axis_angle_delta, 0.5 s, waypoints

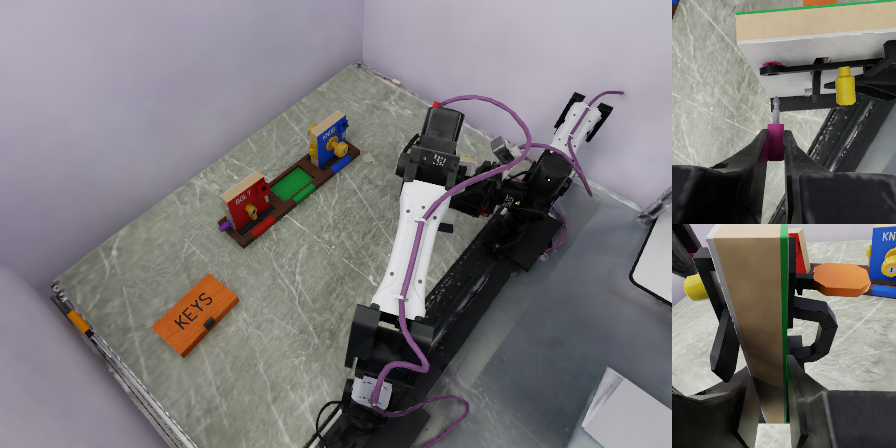R 131 -122 203, 86 51 3, 50 -82 -27, 20. L 164 -43 277, 30 -58 -76, -90 -44 -2, 13. Camera -47 446 939, 36 -41 -84, -75 -67 0

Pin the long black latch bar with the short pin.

right position: 0.0 0.0 0.0; gripper: 0.0
left position: 0.2 -0.3 1.9; rotation: -0.91 -0.36 0.19 3.9; gripper: 0.0
